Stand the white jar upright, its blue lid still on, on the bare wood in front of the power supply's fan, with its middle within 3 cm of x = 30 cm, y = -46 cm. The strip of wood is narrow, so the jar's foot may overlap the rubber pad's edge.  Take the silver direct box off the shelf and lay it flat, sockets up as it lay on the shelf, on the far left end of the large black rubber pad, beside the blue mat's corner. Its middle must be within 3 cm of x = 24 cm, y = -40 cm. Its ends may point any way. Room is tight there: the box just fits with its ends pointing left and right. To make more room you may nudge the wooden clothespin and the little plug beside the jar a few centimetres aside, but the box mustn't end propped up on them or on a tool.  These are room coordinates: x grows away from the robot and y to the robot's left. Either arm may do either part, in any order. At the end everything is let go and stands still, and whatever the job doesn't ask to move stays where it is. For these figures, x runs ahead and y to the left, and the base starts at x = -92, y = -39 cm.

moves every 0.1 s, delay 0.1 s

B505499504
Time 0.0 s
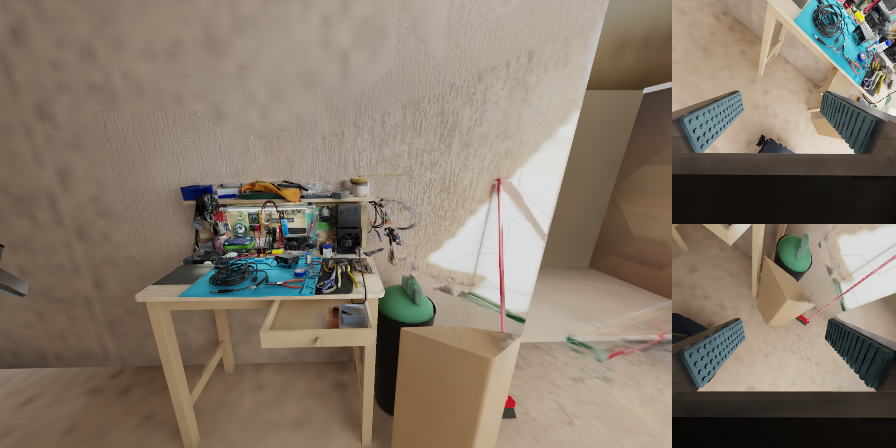C515 R629551316500582557581467548085 L381553318500583555581468549083 E500515

B510499509
B515499513
B518499515
B519498517
B519498518
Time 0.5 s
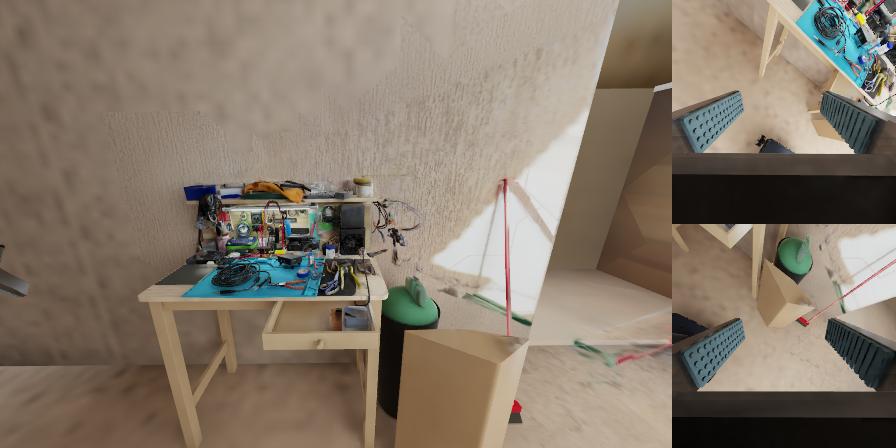C515 R629551316500582558581467548085 L381553318500583555581468549083 E500515

B518498518
B518498518
B518498518
B519498518
B519498517
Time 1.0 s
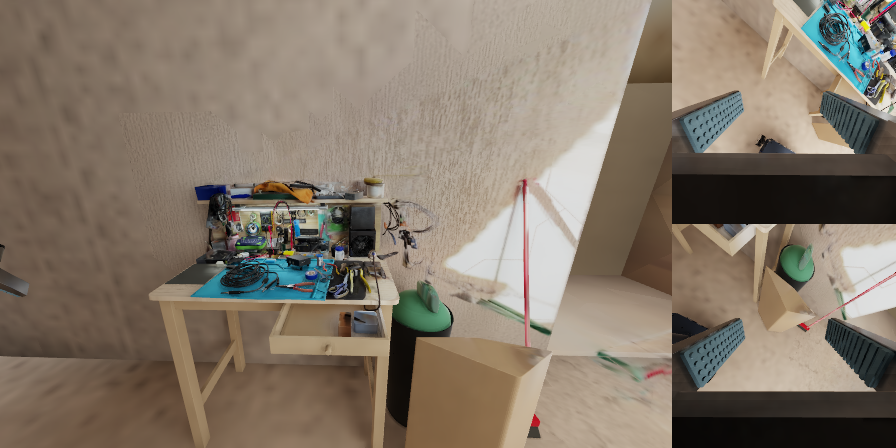C515 R629551316500582557581467548085 L381553318500583555581468549083 E500515

B519498517
B519498517
B518498518
B518498518
B518498518
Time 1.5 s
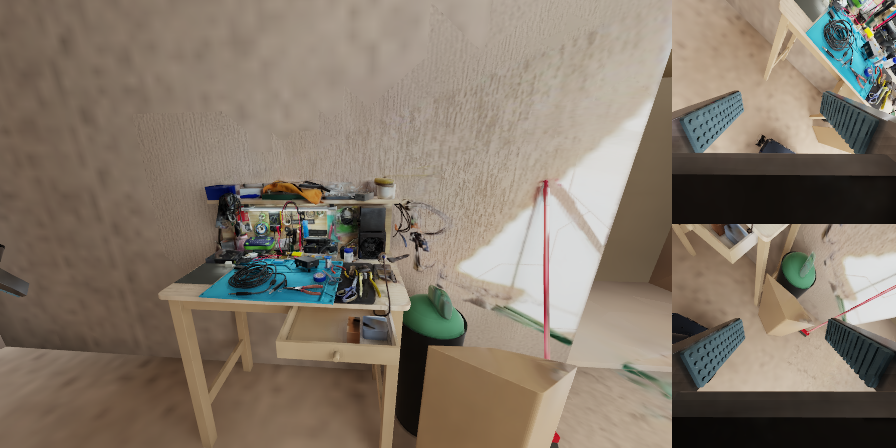C515 R629551316500582557581467548085 L381553318500583555581468549083 E500515

B518498518
B519498518
B519498518
B519499518
B519499518
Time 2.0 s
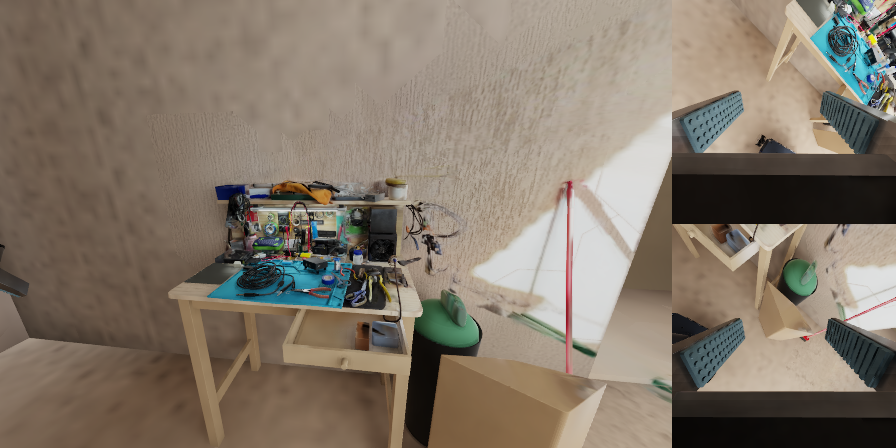C515 R629551316500582557581467548085 L381553318500583555581468549083 E500515

B518499518
B519500518
B519500517
B519500517
B519500517
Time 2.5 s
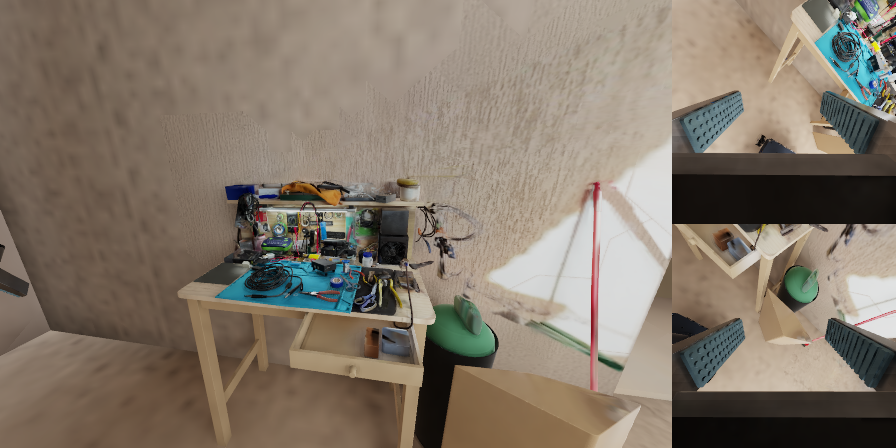C515 R629551316500582557581467548085 L381553318500583555581468549083 E500515

B519500518
B519500518
B519500518
B519500518
B519500518
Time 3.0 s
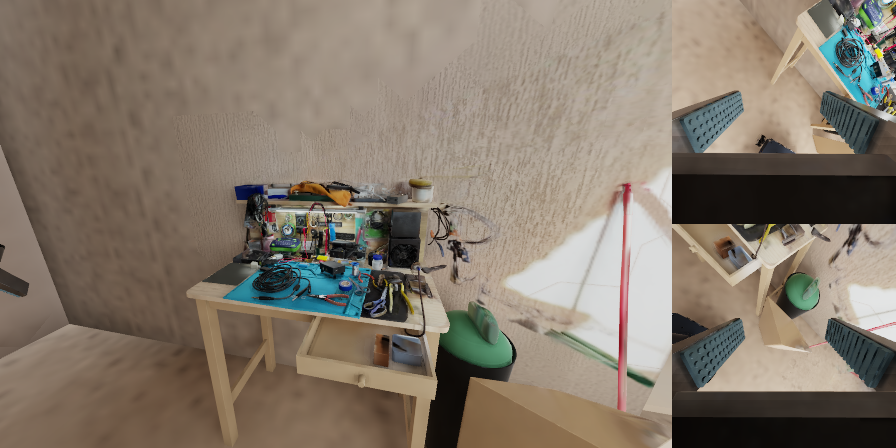C515 R629551316500582557581467548085 L381553318500583555581468549083 E500515

B519500518
B519500518
B519500518
B519500518
B518500518
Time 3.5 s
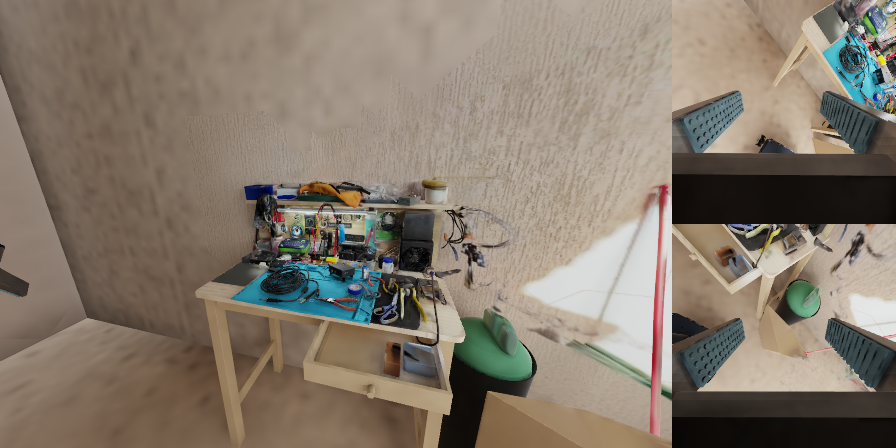C515 R629551316500582557581467548085 L381553318500583555581468549083 E500515

B518500518
B518500517
B519500517
B519500517
B519500518
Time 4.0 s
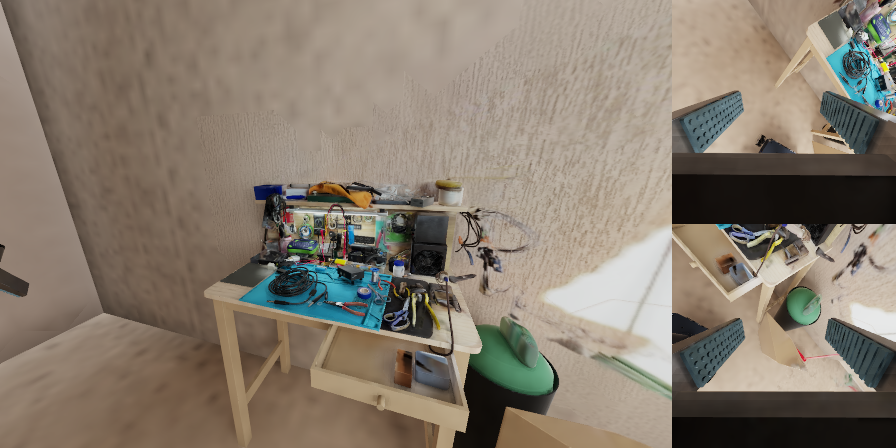C515 R629551316500582557581467548085 L381553318500583555581468549083 E500515

B519500518
B519500518
B519500518
B519500518
B519500518
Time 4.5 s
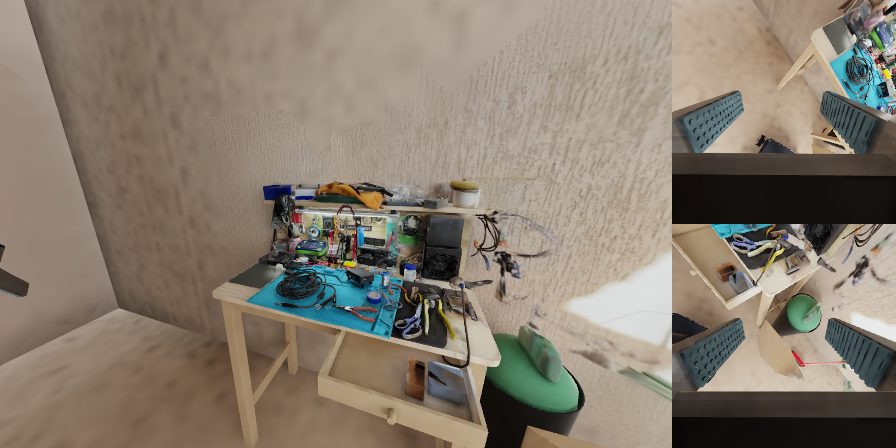C515 R629551316500582557581467548085 L381553318500583555581468549083 E500515

B519500518
B519500518
B519500518
B519500518
B519500518
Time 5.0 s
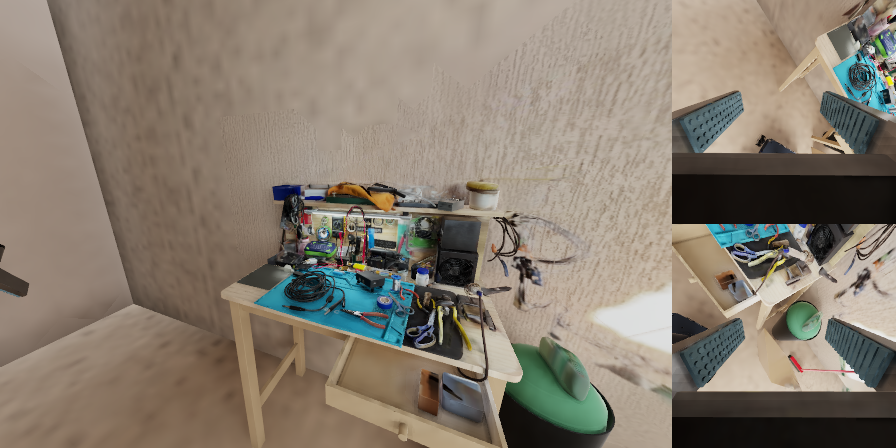C515 R629551316500582557581467548085 L381553318500583555581468549083 E500515

B519499518
B519499518
B519499517
B519500517
B519500518
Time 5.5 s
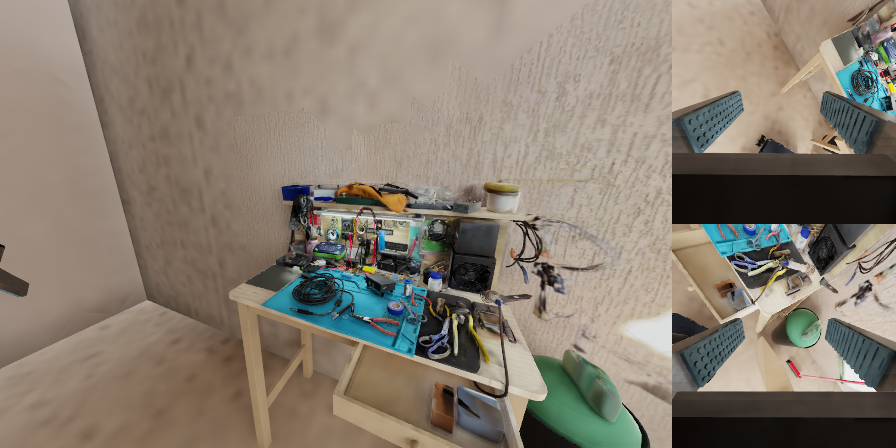C515 R629551316500582557581467548085 L381553318500583555581468549083 E500515

B519500518
B519500518
B519500518
B519500518
B519500518
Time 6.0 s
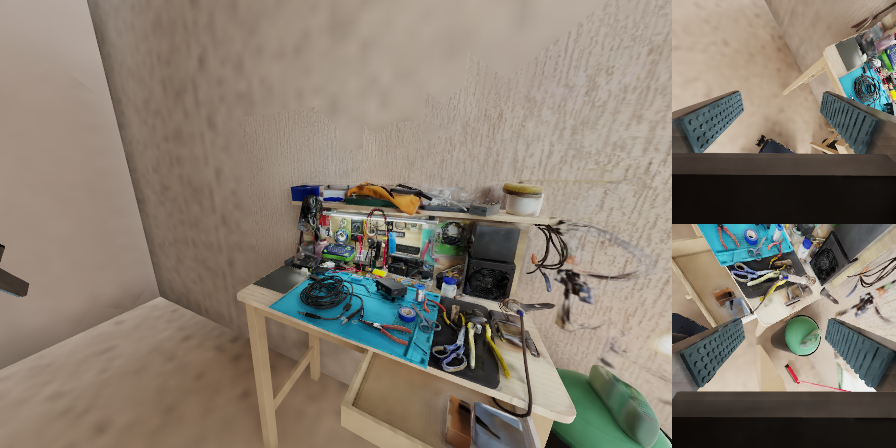C515 R629551316500582557581467548085 L381553318500583555581468549083 E500515

B519499518
B519499517
B519499517
B519500517
B519500518
